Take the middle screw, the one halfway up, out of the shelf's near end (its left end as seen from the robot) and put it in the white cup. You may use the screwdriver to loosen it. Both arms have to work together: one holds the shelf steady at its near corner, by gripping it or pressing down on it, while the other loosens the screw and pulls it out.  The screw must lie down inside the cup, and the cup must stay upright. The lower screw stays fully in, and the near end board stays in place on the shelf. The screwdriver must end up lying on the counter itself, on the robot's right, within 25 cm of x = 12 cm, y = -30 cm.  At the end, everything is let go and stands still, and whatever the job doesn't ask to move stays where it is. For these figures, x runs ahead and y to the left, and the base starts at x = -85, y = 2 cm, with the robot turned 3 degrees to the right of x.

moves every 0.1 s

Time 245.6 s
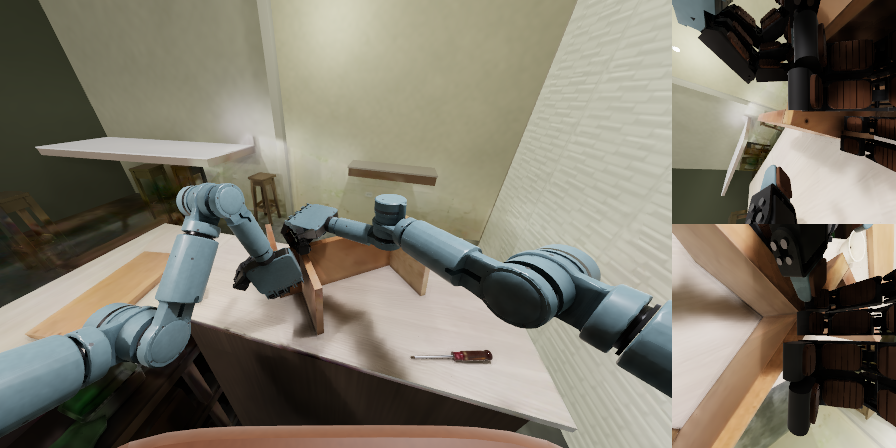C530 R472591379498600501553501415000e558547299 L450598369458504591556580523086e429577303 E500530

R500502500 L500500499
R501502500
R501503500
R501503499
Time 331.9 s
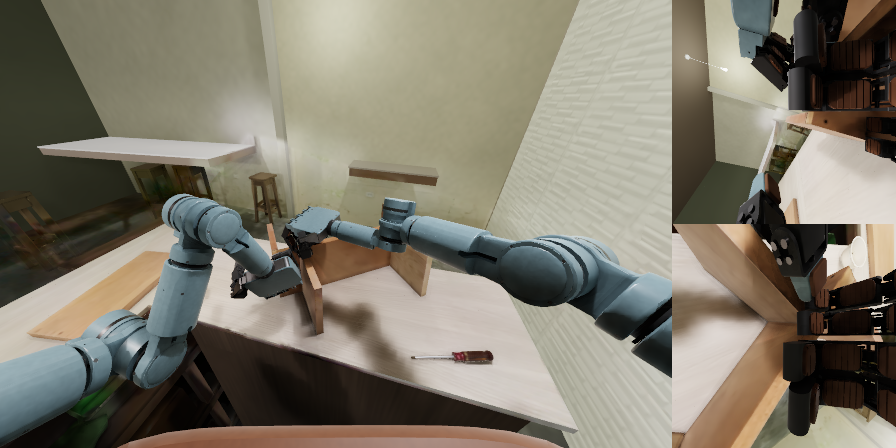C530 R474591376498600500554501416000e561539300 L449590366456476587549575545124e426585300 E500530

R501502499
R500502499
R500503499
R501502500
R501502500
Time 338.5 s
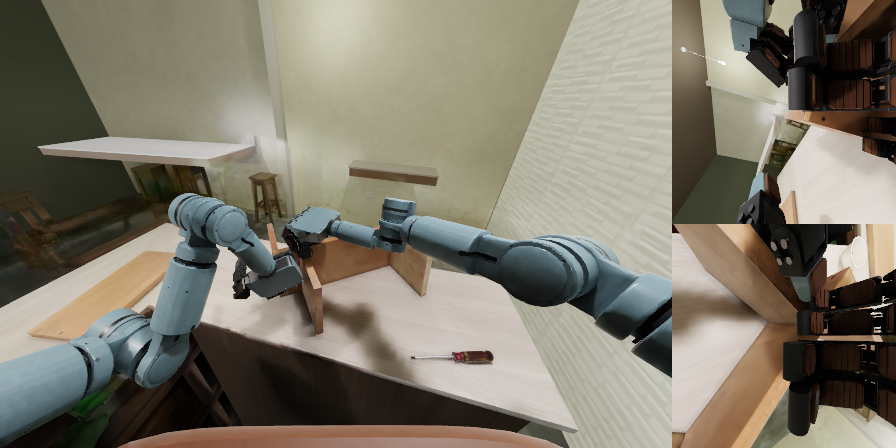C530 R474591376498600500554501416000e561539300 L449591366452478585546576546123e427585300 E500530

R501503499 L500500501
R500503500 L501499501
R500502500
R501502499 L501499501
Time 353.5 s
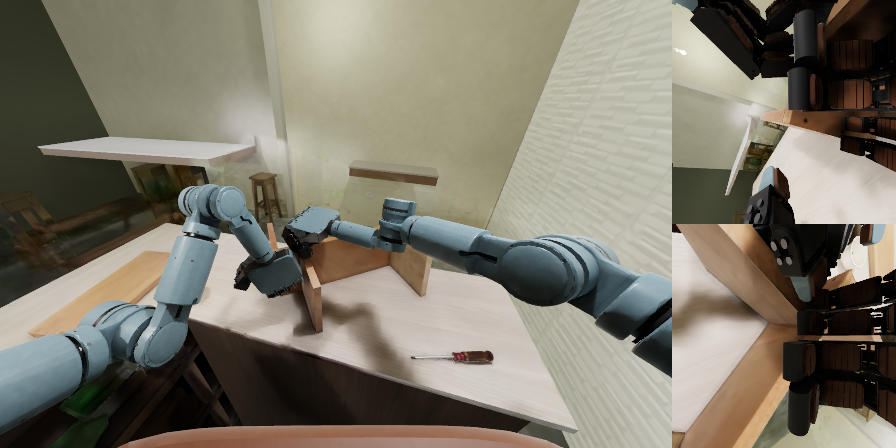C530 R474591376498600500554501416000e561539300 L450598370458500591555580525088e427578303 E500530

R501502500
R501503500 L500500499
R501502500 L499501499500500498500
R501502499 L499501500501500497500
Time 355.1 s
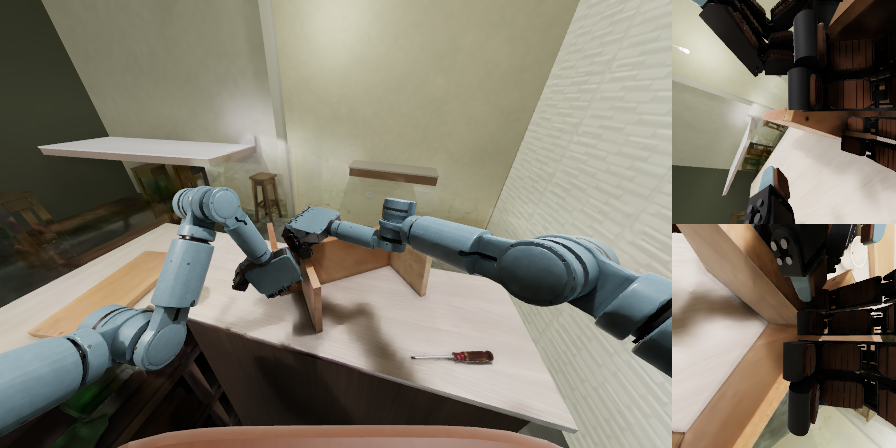C530 R474591376498600500554501416000e561539300 L449598370458500591558577526090e426579303 E500530

R501503499
R500502499
R500502500
R501502500
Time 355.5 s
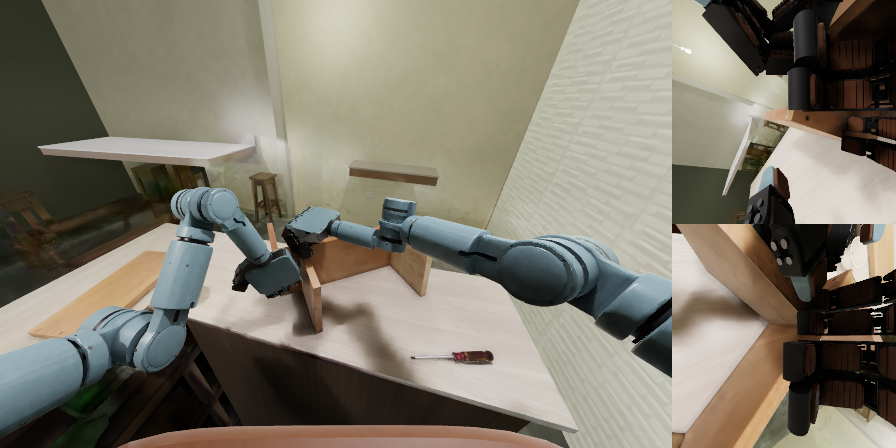C530 R474591376498600500554501416000e561539300 L449598370458500591558577527090e426580303 E500530

R501502499
R500502499
R500503500
R501503500
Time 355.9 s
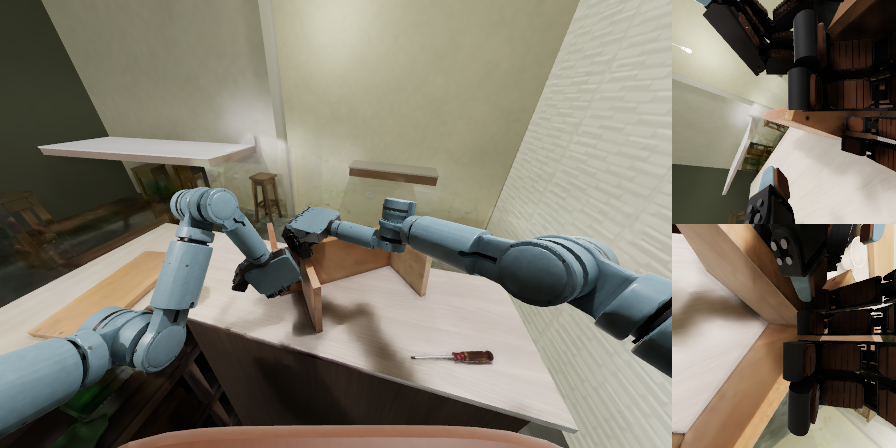C530 R474591376498600500554501416000e561539300 L449598370458500591558577527090e426580303 E500530

R501502499
R501502499
R501502500
R500502500
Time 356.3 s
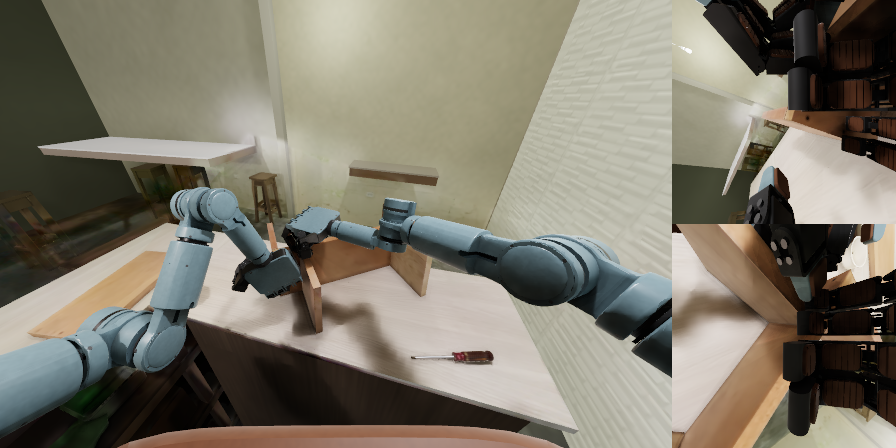C530 R474591376498600500554501416000e561539300 L449598370458500591558577527090e426580303 E500530

R500502499
R501502499
R501502500
R500502500 L500501499
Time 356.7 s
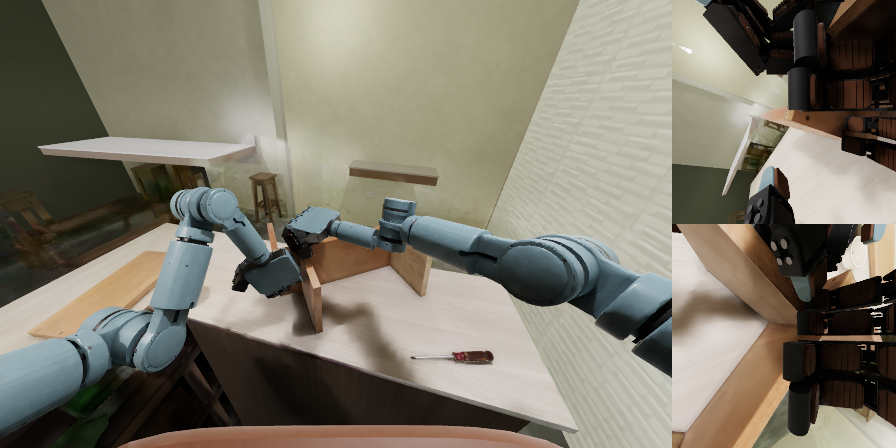C530 R474591376498600500554501416000e561539300 L449598370458500591558577527090e426580303 E500530

R500502499 L500501499500500499500
R501502499
R501503500
R500503500
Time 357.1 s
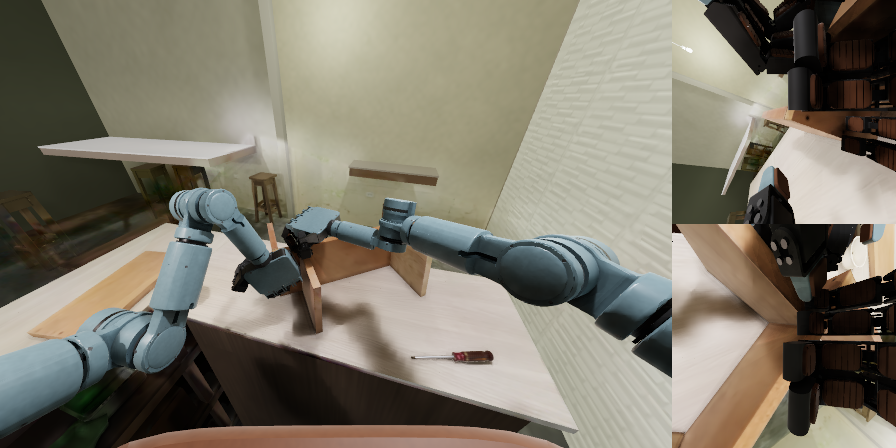C530 R474591376498600500554501416000e561539300 L449598370458500591559576527090e426581303 E500530

R500502499
R501502499
R501502500
R501502500
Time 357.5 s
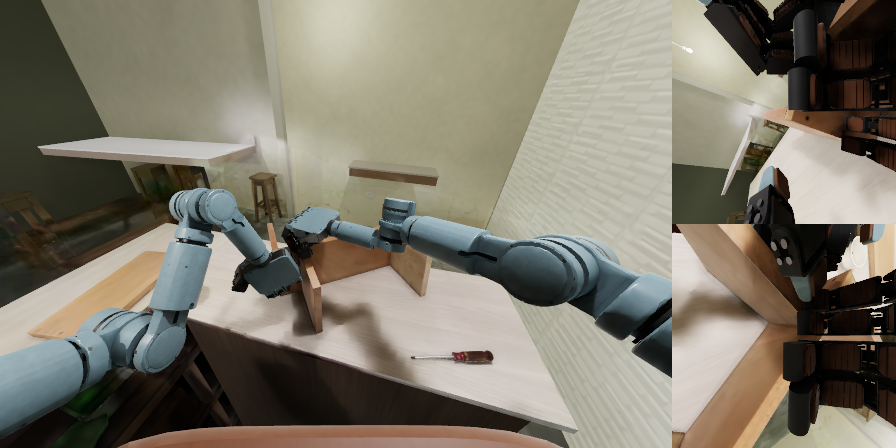C530 R474591376498600500554501416000e561539300 L449598370458500591559576527090e426581303 E500530

R501502499
R501502499
R500502500
R500503500
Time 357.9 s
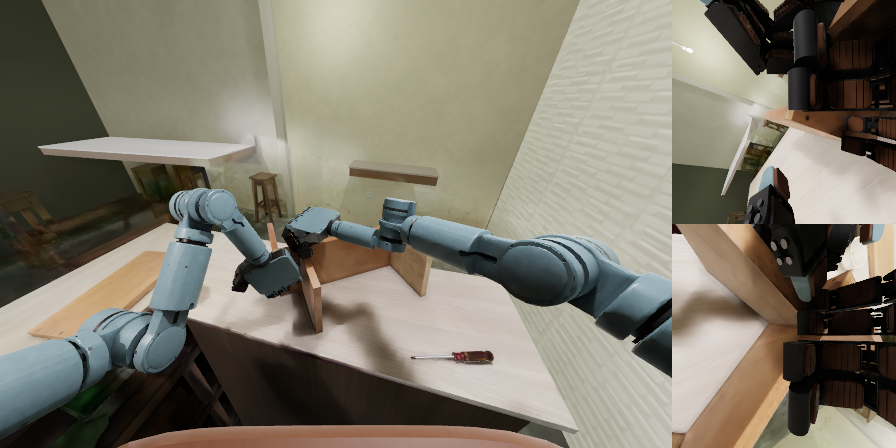C530 R474591376498600500554501416000e561539300 L449598370458500591559576527090e426581303 E500530

R501503500
R501502500
R501502499
R501502499 L499500499501500498500
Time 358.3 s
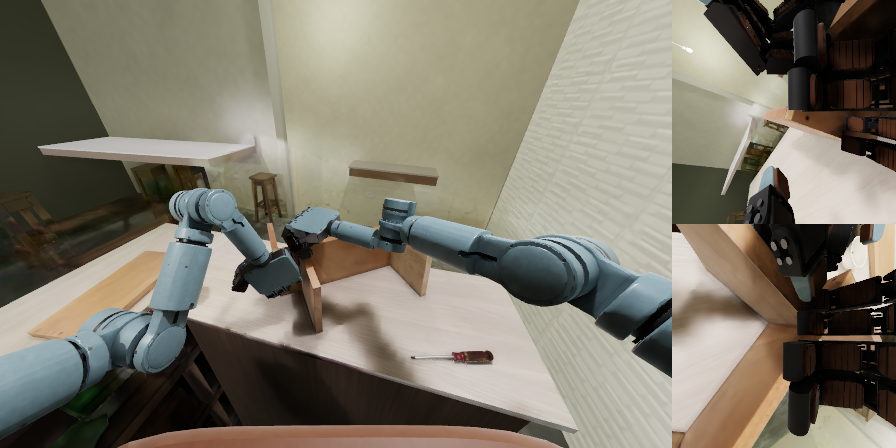C530 R474591375498600501554501416000e561539300 L449598370458500591559576527090e426581303 E500530

R500502500 L498501499502500497500
R500502500 L498502500
R501502500
R501502500
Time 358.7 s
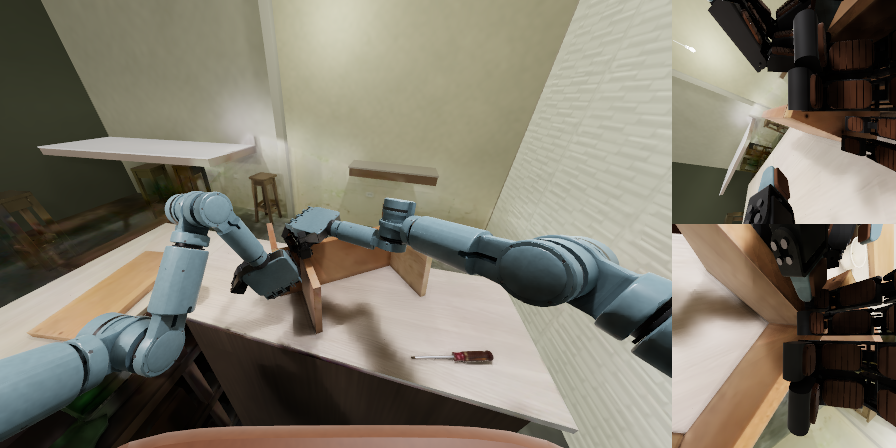C530 R474591376498600500554501416000e561539300 L449598369458500591561574528090e425583302 E500530

R501502499
R501502499
R500502499
R500502500
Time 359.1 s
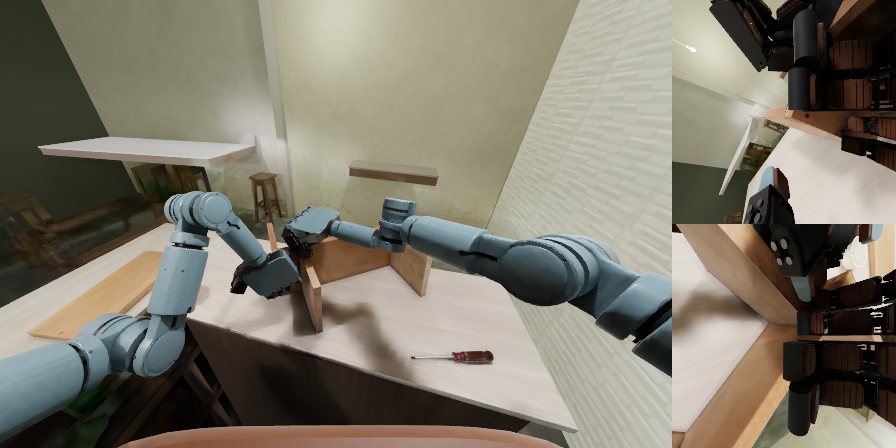C530 R474591375498600500554501416000e561539300 L448598369458500591561574528090e425583302 E500530

R501502500
R501503500
R501502500
R501502499 L500500499500500498500
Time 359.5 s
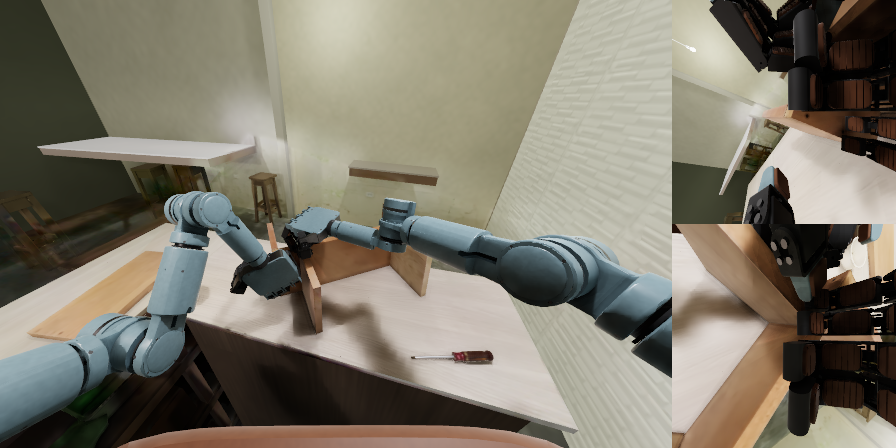C530 R474591375498600500554501416000e561539300 L448598369458500591561574528090e425583302 E500530

R500502499 L499501499501500497500
R500502500 L499502499
R501502500
R501502500
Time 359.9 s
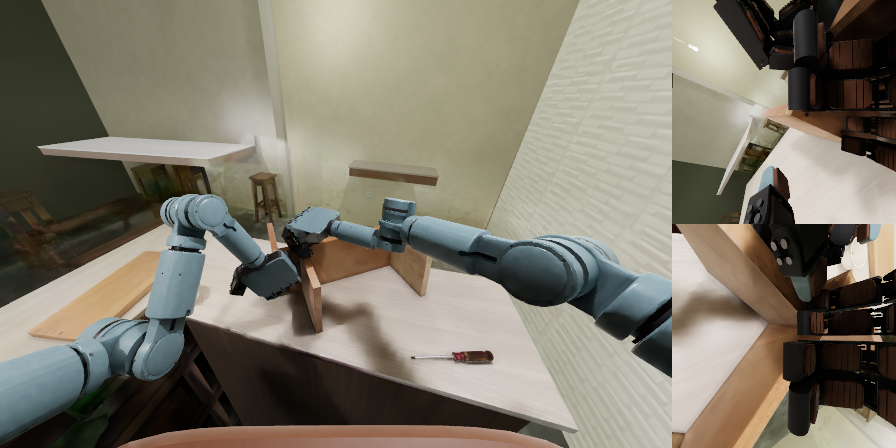C530 R474591376498600500554501416000e561539300 L448598369458500591563572529090e424584302 E500530

R501502500
R501502499
R500503499
R500503500
R501502500
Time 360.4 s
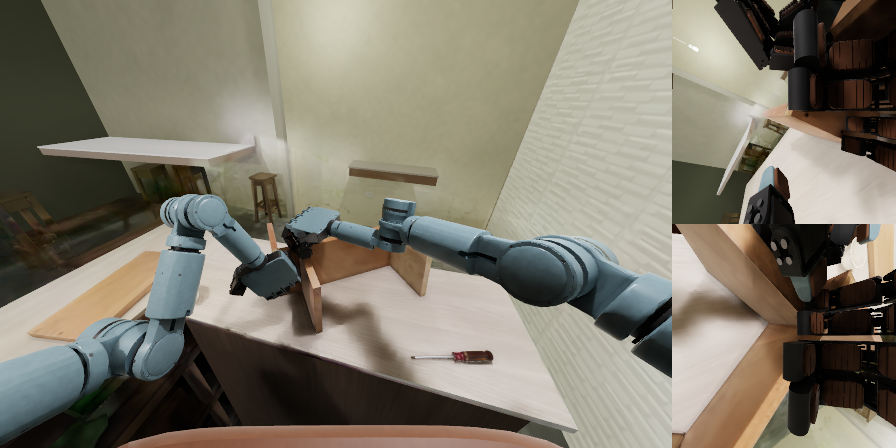C530 R473591375498600500554501416000e561539300 L448598369458500591563572529090e424585302 E500530

R501502500
R501502499
R501502499 L499500500501500498500
R501502500 L499501499501500496500
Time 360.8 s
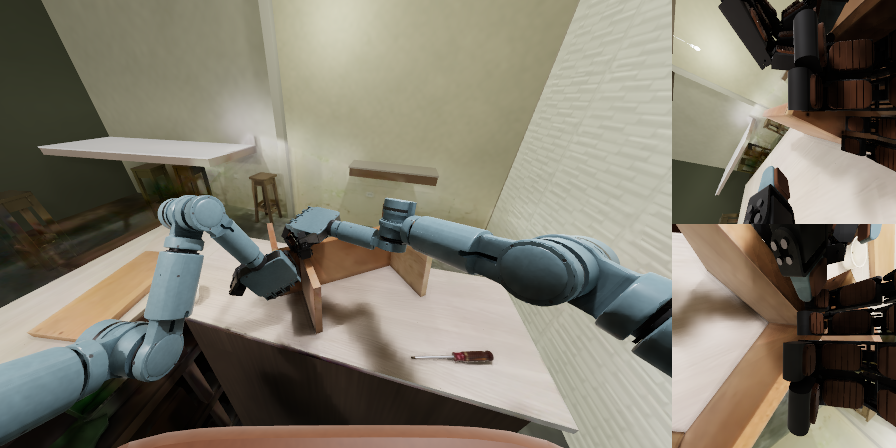C530 R474591375498600500554501416000e561539300 L448598369458500591564571530090e424585301 E500530

R500502500 L499502499
R500502499
R501502499
R501502500
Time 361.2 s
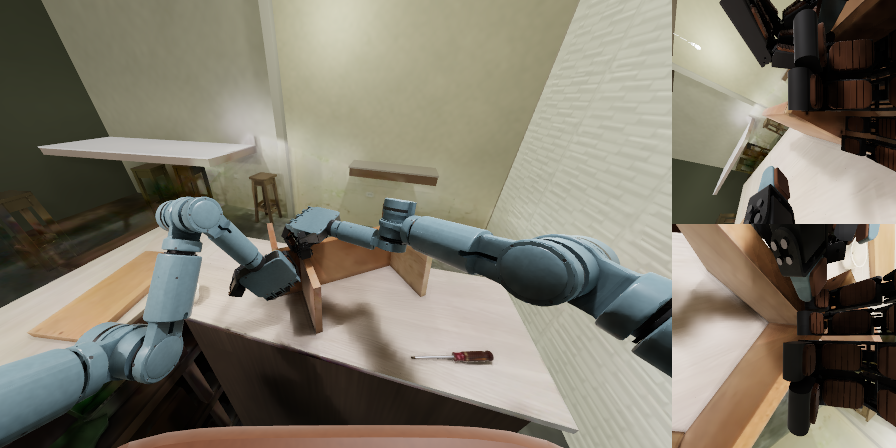C530 R474591375498600500554501416000e561539300 L448599369458501591565570530090e424586301 E500530

R500502500
R500503499
R501502500
R501502500
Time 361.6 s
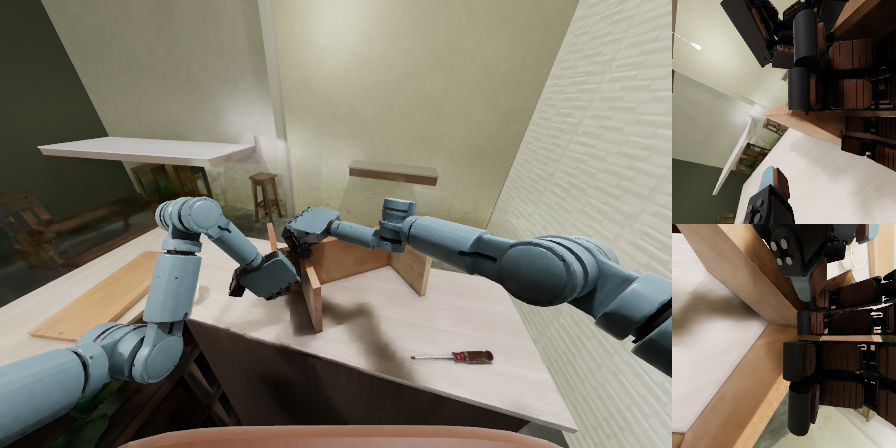C530 R474591375498600500554501416000e561539300 L448599369458501591565570530090e423586301 E500530

R501503499
R501502499 L501500497
R501502500 L503500494
R501503499 L503496492505498503505
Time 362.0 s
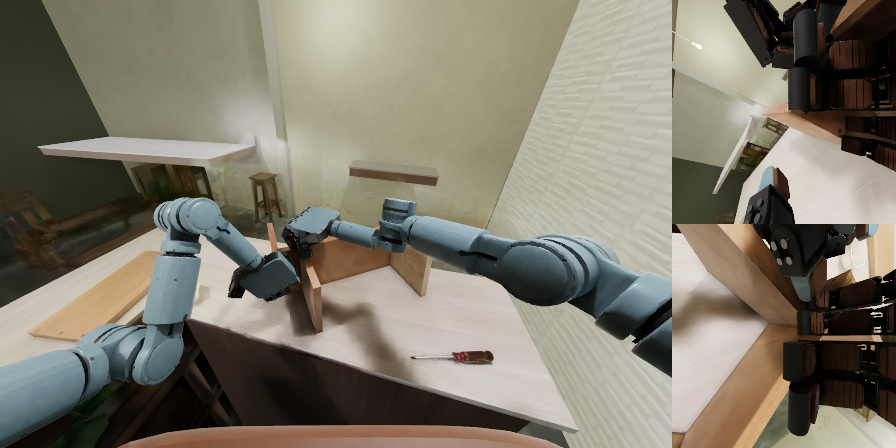C530 R474591375498600500554501416000e561539300 L448598367457499590564570532090e424587300 E500530

R501503498 L502493491509495506505
R501503497 L503492492509496506512
R502503497 L504492493507497506511
R502503497 L503492494504498505514
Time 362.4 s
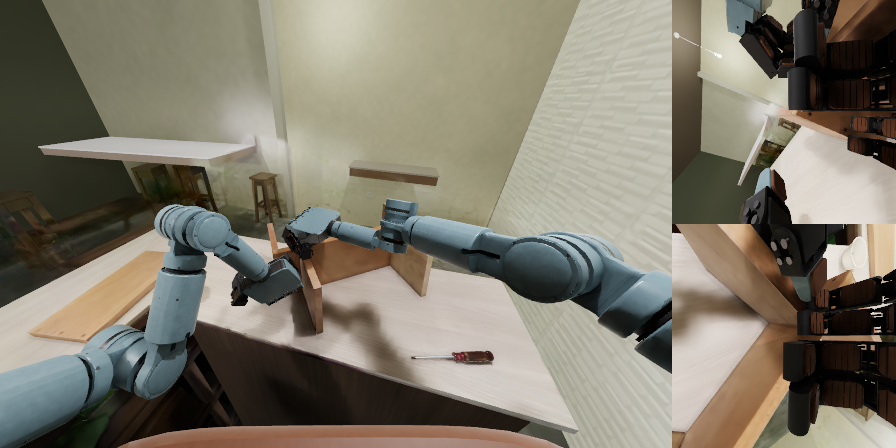C530 R474591375498600501554502416000e561538300 L449595364452486587556571543104e426589298 E500530

R502503496 L502491495503499504511
R502503496 L501490496503499504514
R502502496 L502490497502499504510e499492504
R501503497 L501494498501499502505e498493504
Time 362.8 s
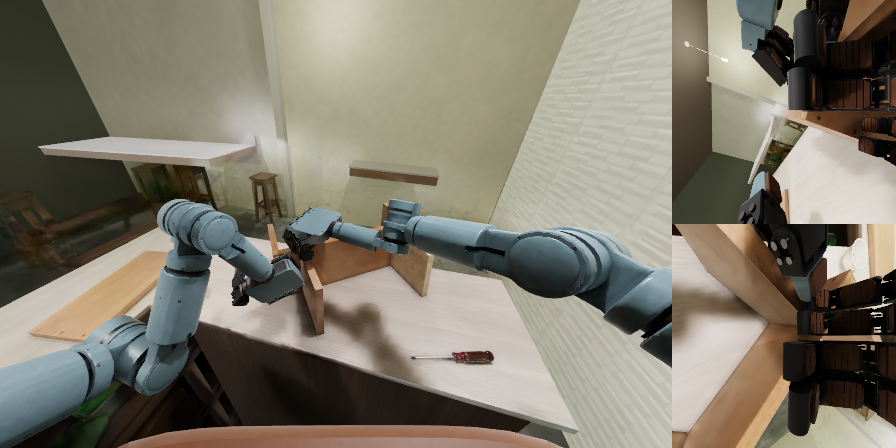C530 R475591374498600501554502416000e562536300 L450591362451480585551572547119e427588299 E500530

R500500500 L500500500500500500500
R500500500 L500500500
R500501500 L501498500
R500500500
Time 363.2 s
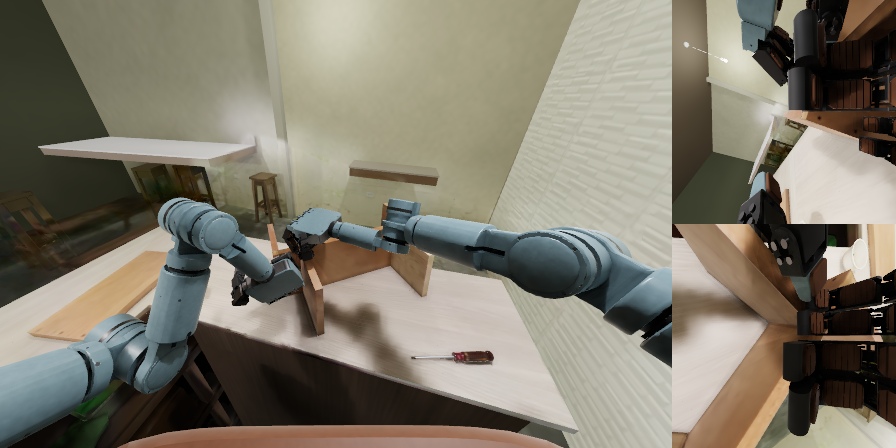C530 R475591374498600500554501416000e562536300 L450591362451480585551572546119e426587299 E500530

R501500499
R501499499
R500499500
R499499501
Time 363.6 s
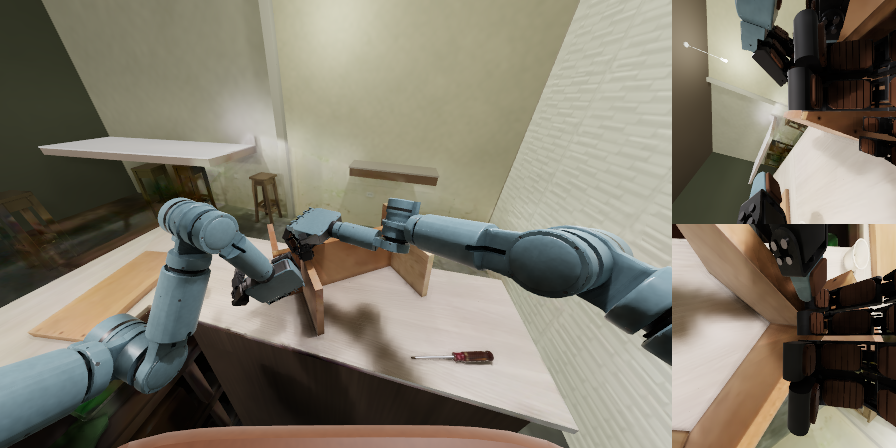C530 R475591373499600500554500416000e562535300 L450591362451480585551572546119e426587299 E500530

hold
hold
hold
hold
L499497501501500502505
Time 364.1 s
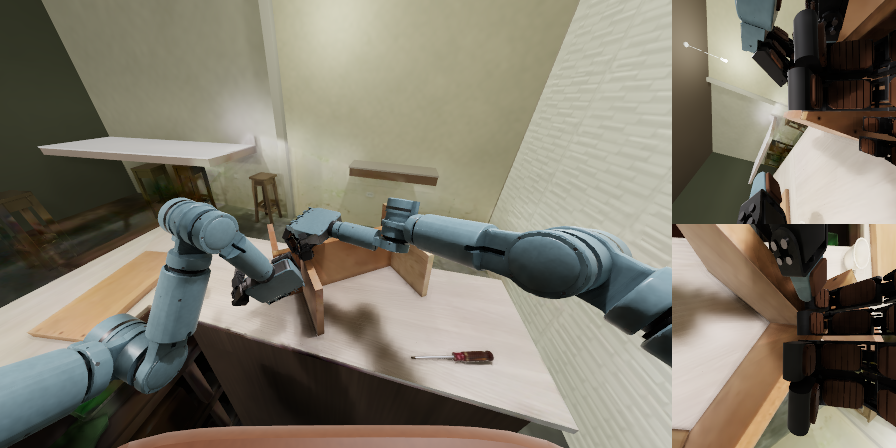C530 R475591374499600500554500416000e562536300 L450591362451480585551572547120e426587299 E500530

R500501500 L499494502502500503505
L500493502502500503510
R500501500 L500493501502500503508
L500495501
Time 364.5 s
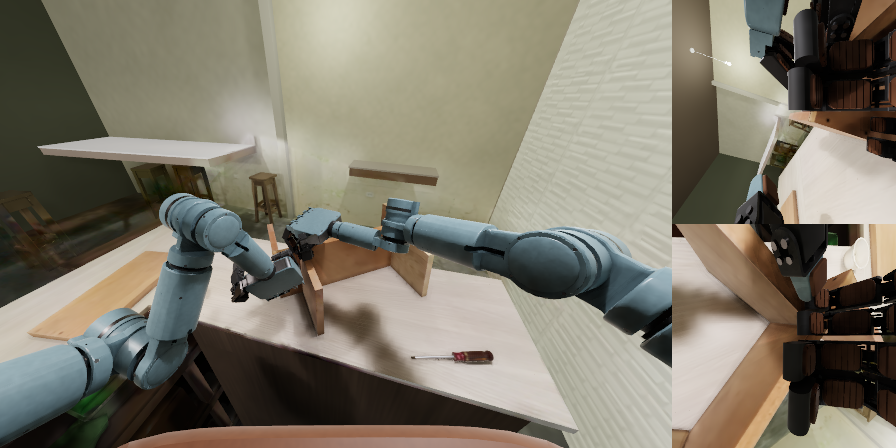C530 R475591374499600500554501416000e562536300 L450588363452476584548573549129e427585300 E500530

L500496501501500502509
L500496501501499502509
R500501500 L501496501501499502500
L501496501
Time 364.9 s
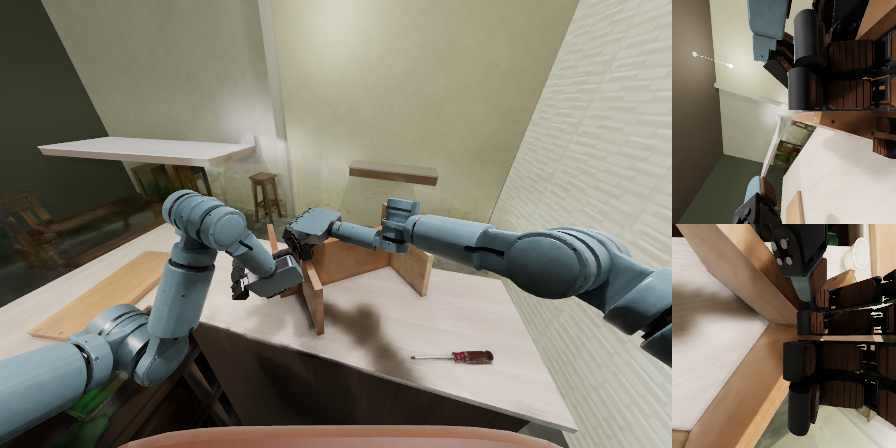C530 R475591374499600500554501416000e562536300 L450587363452473583545574550136e427584300 E500530

R500501500 L500498501
hold
L500501501500500500495
L500503501499501500495
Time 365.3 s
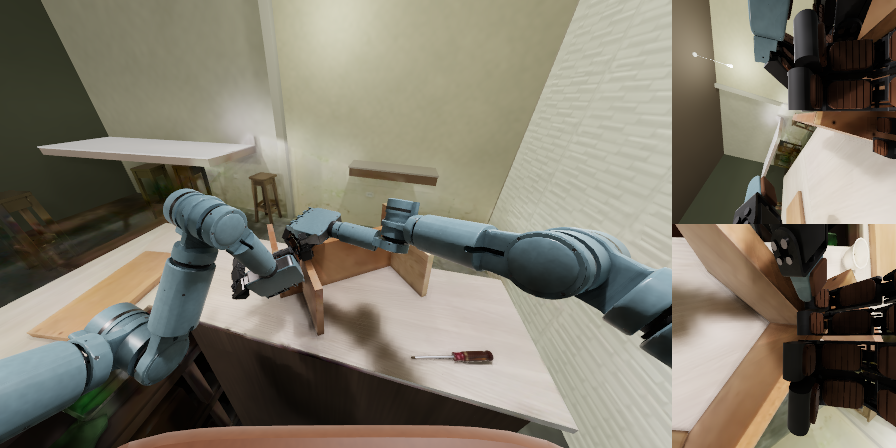C530 R474591374499600500554501416000e562536300 L450587363452473584545574550134e427583300 E500530

L500503500
Re504500503 L500503500
Re505500503 L500502501499500500500
L500502501
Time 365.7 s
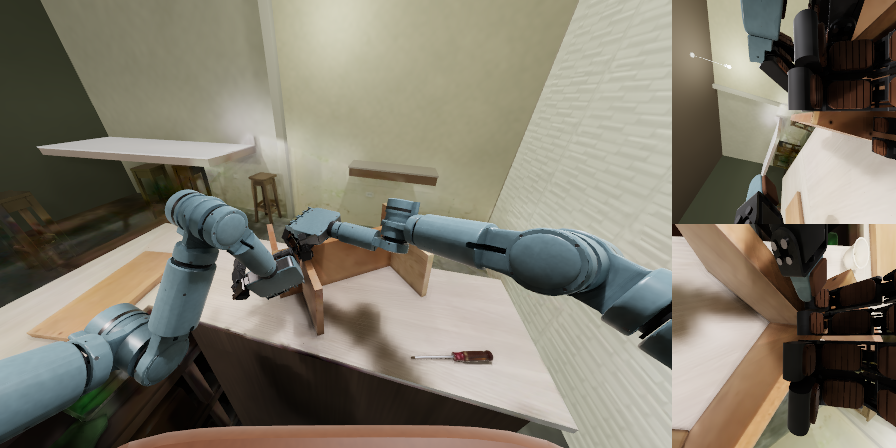C530 R474591374499600501554501416000e563536301 L450588363453474584545575549133e427583300 E500530

L501502500
L500502500499500499494
L500502501499500499494
L500502501
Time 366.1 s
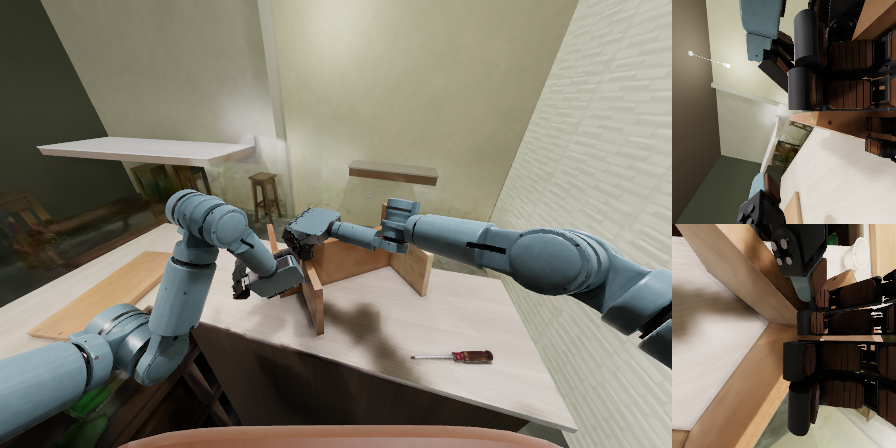C530 R474591374499600501554501416000e563536301 L450588364452475584546575548124e427584300 E500530

L500503500499501500500
L500503500
L500502501
L501502501499500500500
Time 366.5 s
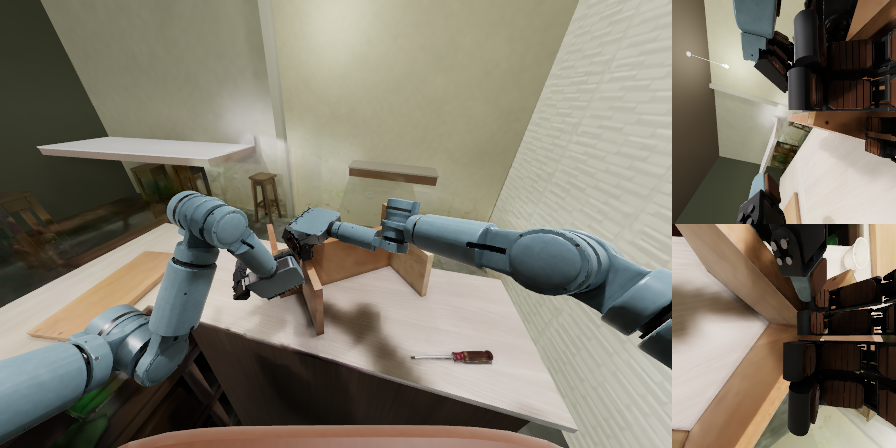C530 R474591374499600501554501416000e563536301 L450589364453476585546575547124e427584300 E500530

hold
hold
hold
hold
R500501499 L499500501
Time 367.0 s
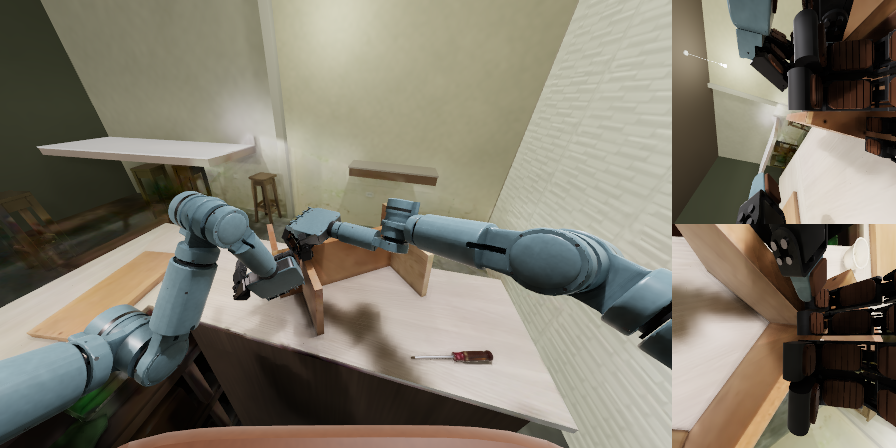C530 R474591374499600501554501416000e563536301 L450590364453476585546576546124e427584300 E500530

R500502499 L499500502
R500502499
R500502500 L499500502
R500503500 L499500502
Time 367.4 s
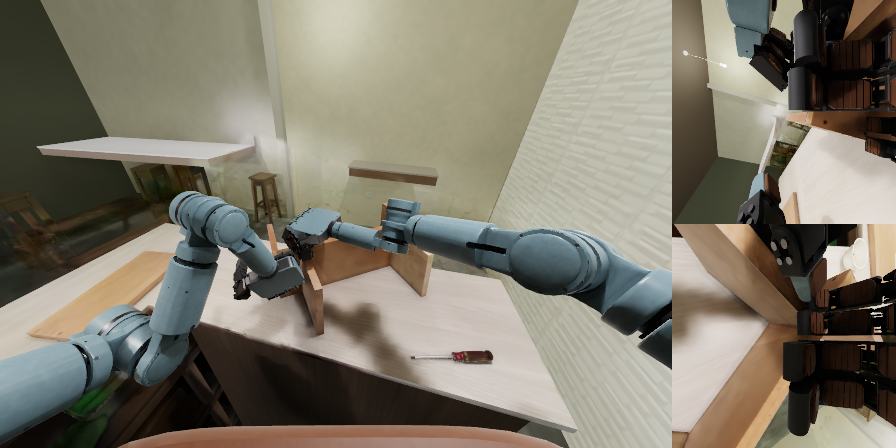C530 R474591374498600500554501416000e563536301 L450590364453477585546576546124e427584300 E500530

R501502499 L499500501
L499500502
L499500502
R500502500 L499500501
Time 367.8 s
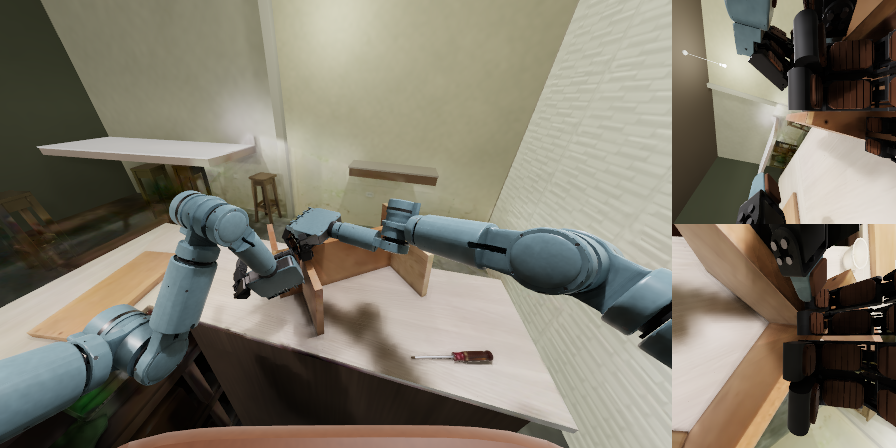C530 R474591374498600500554501416000e563536301 L450590365453477585546576546124e427584300 E500530

hold
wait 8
L499501500
L499501499
L499500499
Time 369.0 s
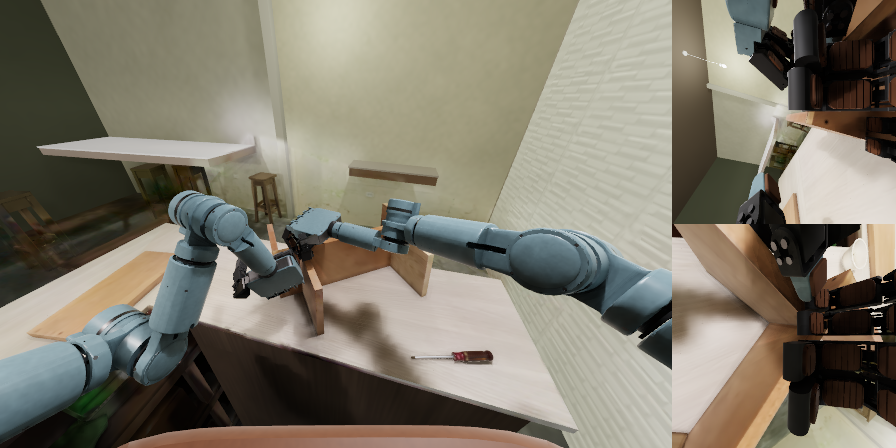C530 R474591374498600500554501416000e563536301 L450590365454477586547576546125e427584301 E500530

L498501499
L498501499
L499500500
L499500501
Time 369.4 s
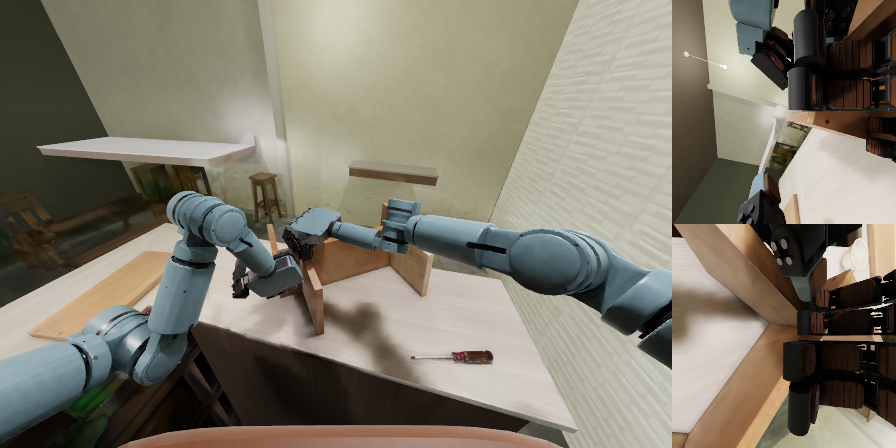C530 R474591374498600500554501416000e563536301 L450590365454476586547576546125e426584301 E500530

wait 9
L500501499500501500500
R500502499
L500500499
hold
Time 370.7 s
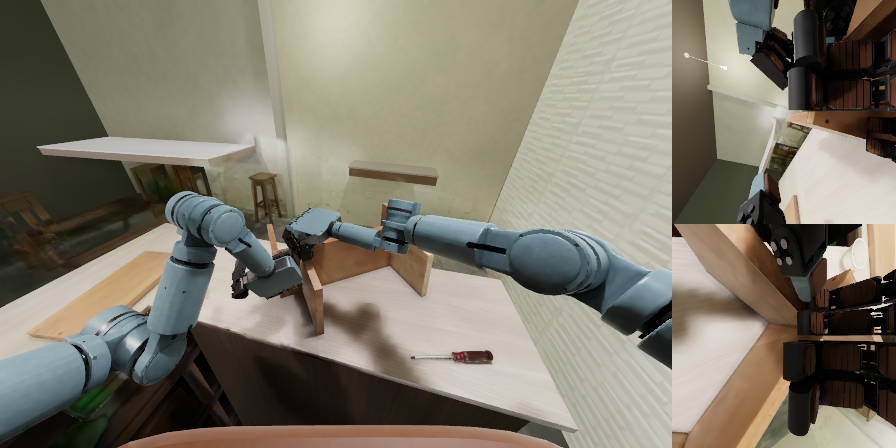C530 R474591374498600500554501416000e563536301 L449590365455476586547576546125e426584301 E500530

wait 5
R501502500
hold
L500500501
L500499502
L500501502
L500503501499501499500
L501503500499501499495
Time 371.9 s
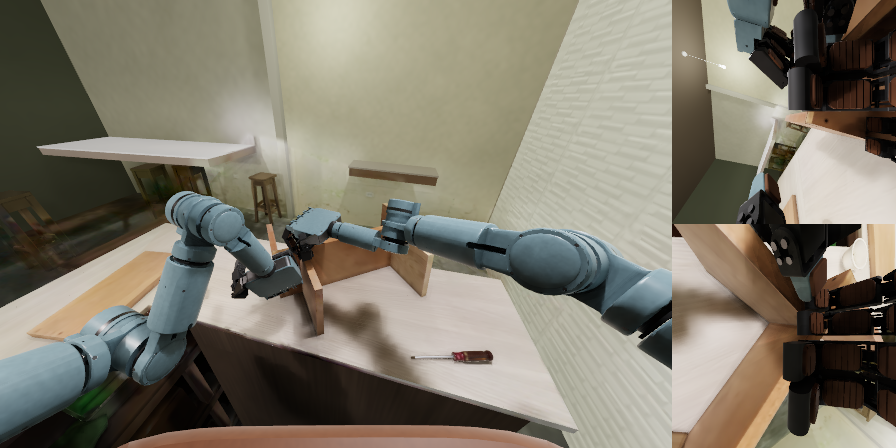C530 R474591374498600500554501416000e563536301 L449590365455478586548576545123e426584301 E500530

L501502501499500500495
L500502501
L500502501
L500502500499501500500
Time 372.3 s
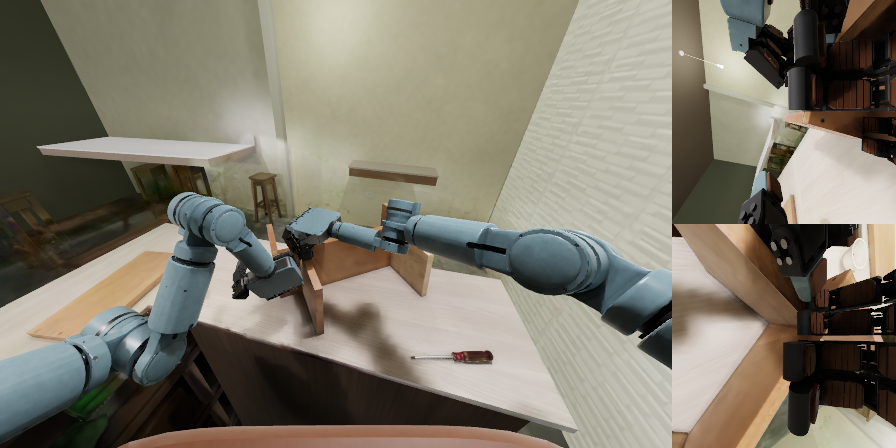C530 R474591374498600500554501416000e563536301 L450591365455479587548576544119e426584301 E500530

L500501500
L500502501499500499495
L501503501499500499494
L500502501
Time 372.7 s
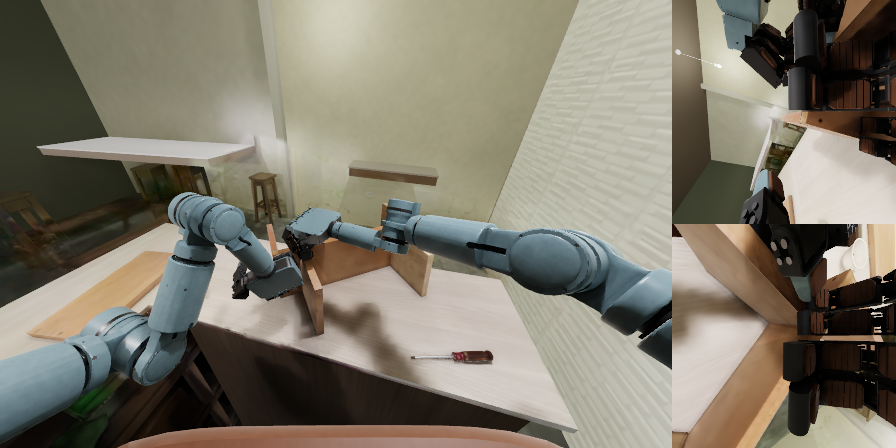C530 R474591374498600500554501416000e563536301 L450592365455480587549576542114e426584301 E500530

L500501501
L500502501499501500500
hold
L500501501499500500496
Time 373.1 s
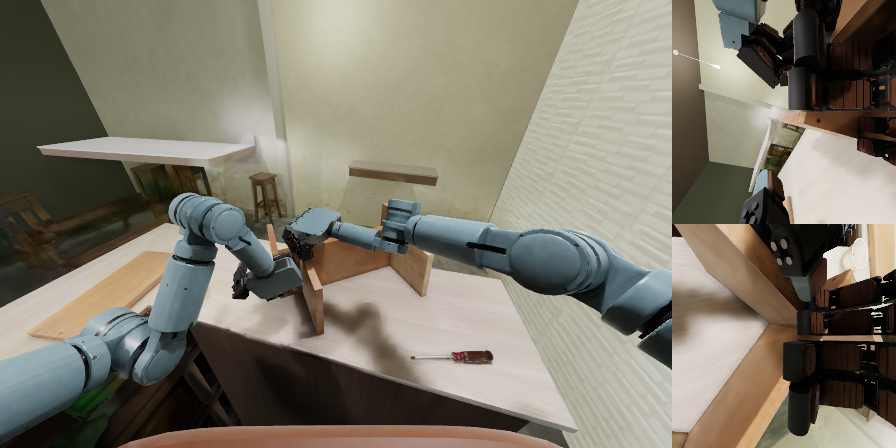C530 R474591374498600500554501416000e563536301 L450593366457481588549577541111e426584301 E500530

L501502501
L500502501
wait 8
L501500500
L501500499
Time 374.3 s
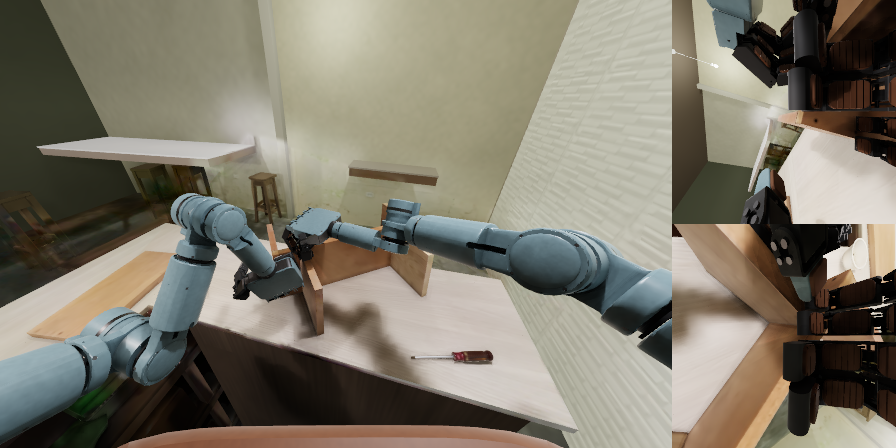C530 R474591374498600500554501416000e563536301 L450593366456482588549577540108e426584301 E500530

L501501499
L502501499
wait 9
L501499500
L502499501
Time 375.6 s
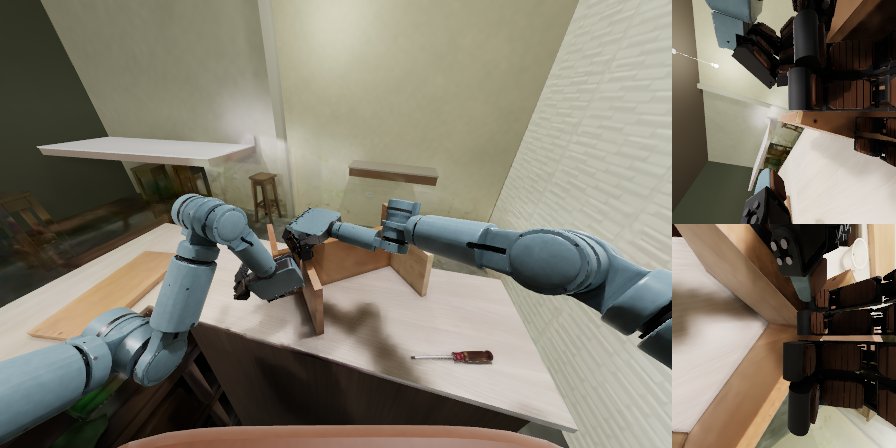C530 R474591374498600500554501416000e563536301 L450594366456482588549577541107e426584300 E500530

L502499501
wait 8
L500501499
hold
L499501499
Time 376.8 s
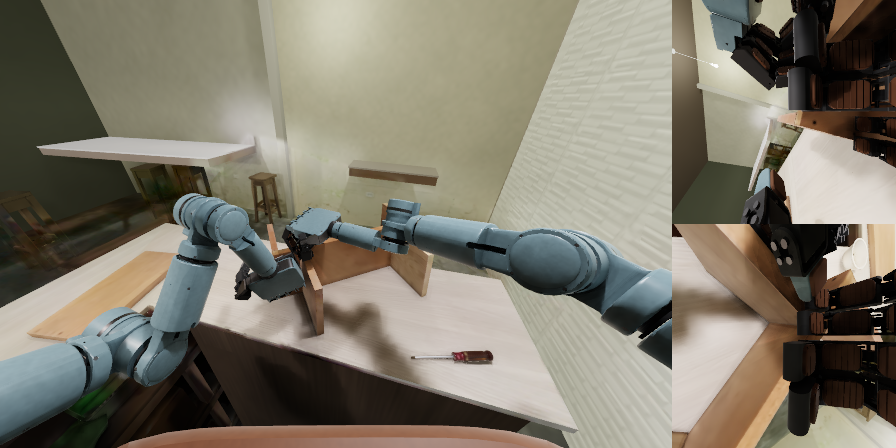C530 R474591374498600500554501416000e563536301 L451593366456482588549577541107e427584300 E500530

hold
hold
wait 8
L500500499
hold
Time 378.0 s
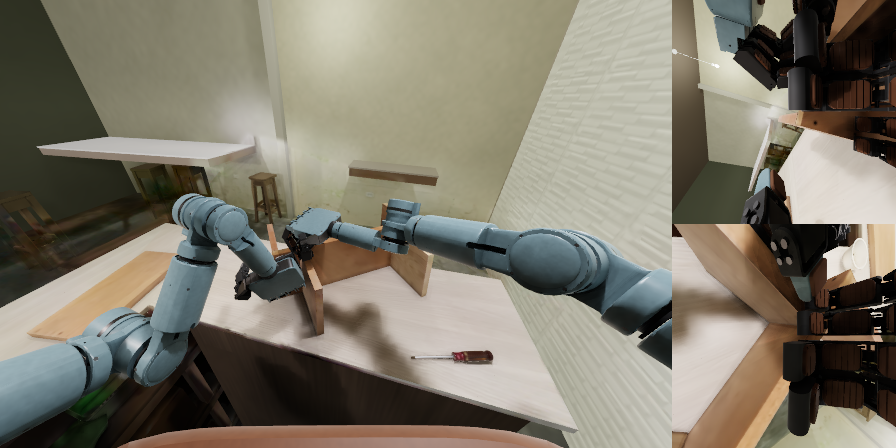C530 R474591374498600500554501416000e563536301 L451593365456481588549577541107e427584300 E500530

hold
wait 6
L499500500500501499500
L499500500
L498501500
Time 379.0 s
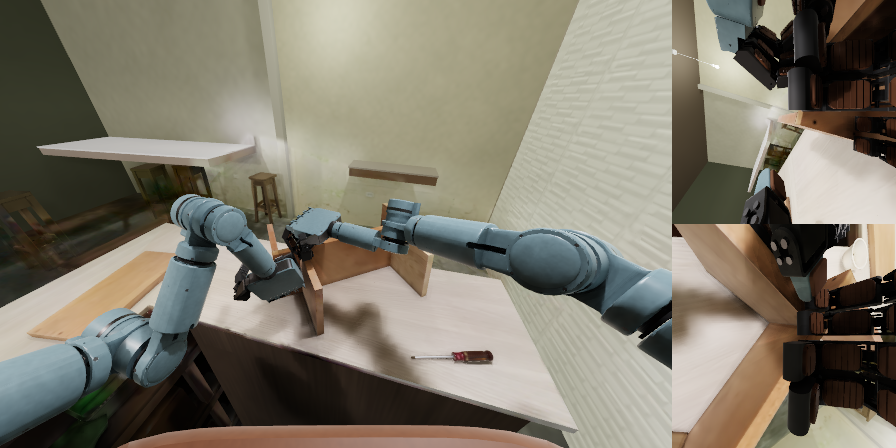C530 R474591374498600500554501416000e563536301 L451593365456482588550577541107e426585300 E500530

hold
L499501501
L499501501
L499500501
L499500502
hold
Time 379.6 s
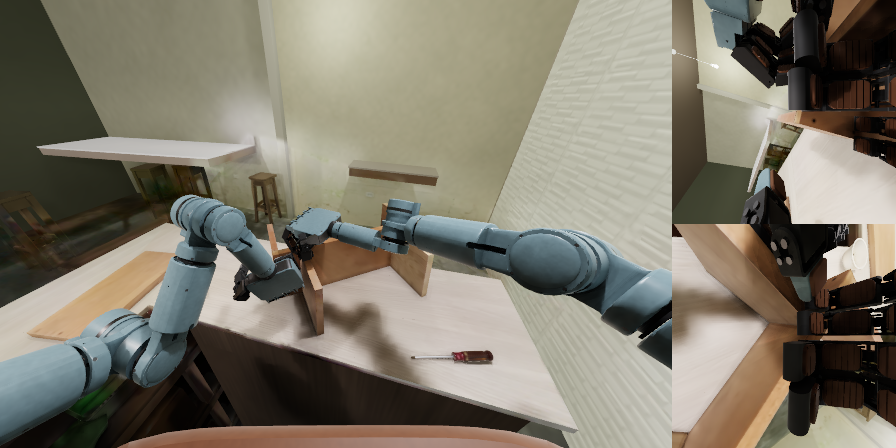C530 R474591374498600500554501416000e563536301 L450594365457482588550577540106e426585300 E500530

hold
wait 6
L500499500
L500499501
L500501502499501500500
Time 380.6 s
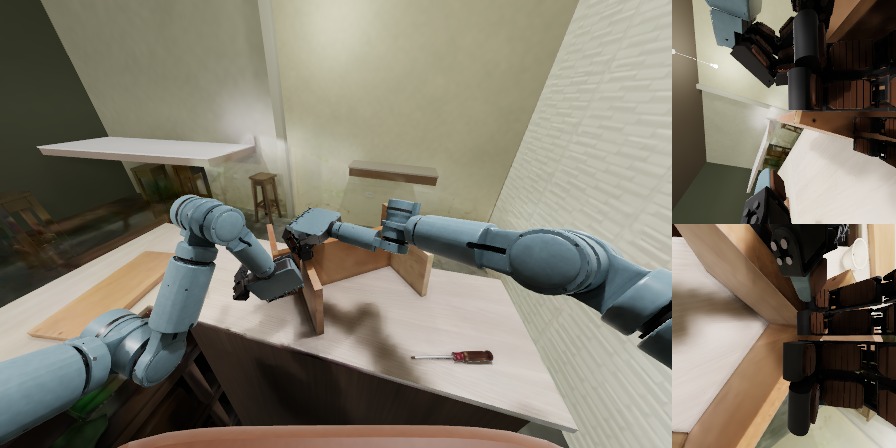C530 R474591374498600500554501416000e563536301 L450594366457483589550577540106e426585300 E500530

hold
L500501501499501500496
L500502501
hold
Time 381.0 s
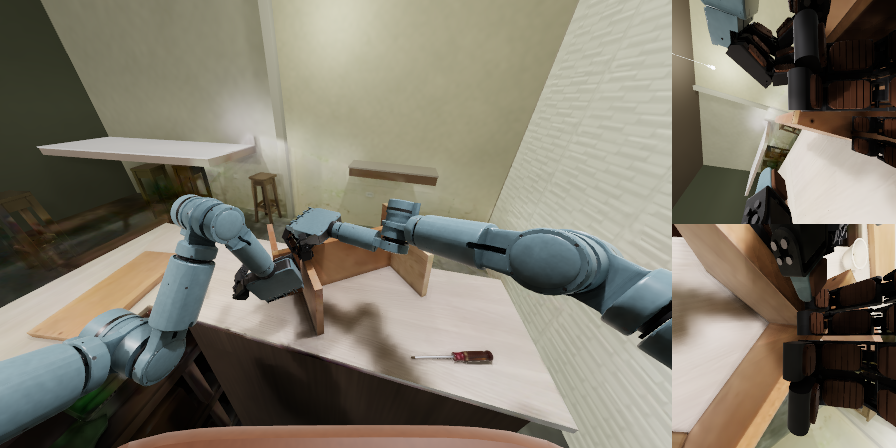C530 R474591374498600500554501416000e563536301 L450595366458484589551577538103e425585301 E500530

L500501501499500500500
L500502502498501500500
hold
L499501501498500499496
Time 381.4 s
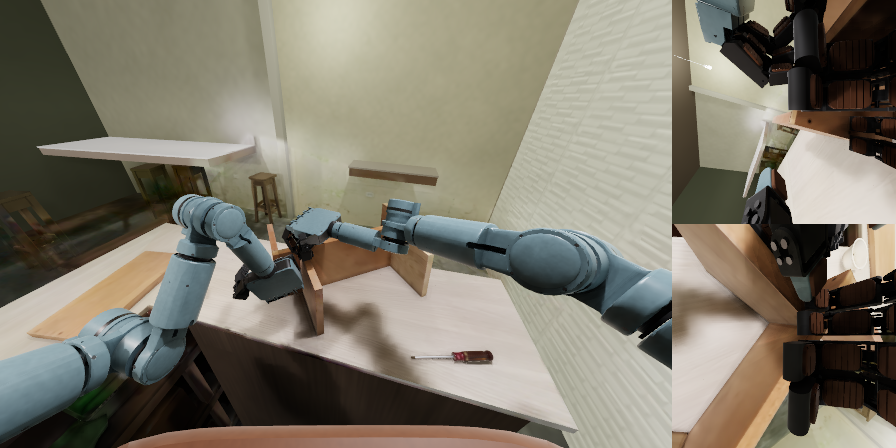C530 R474591374498600500554501416000e563536301 L450596366459486590551578535100e425584301 E500530

L499501502497500499500
L500500502498501499500
L500500502498501499500
L499501502497501500500
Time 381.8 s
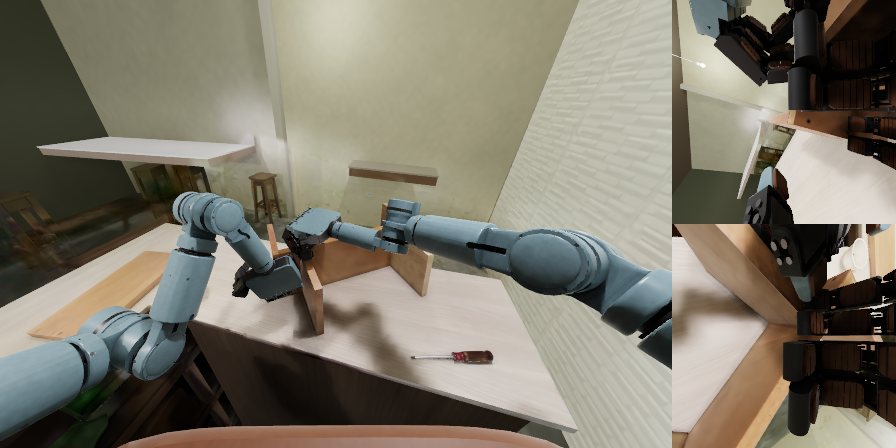C530 R474591374498600500554501416000e563536301 L450596367460490591553579531096e425583302 E500530

L499501501
hold
hold
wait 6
L500501502498500499496
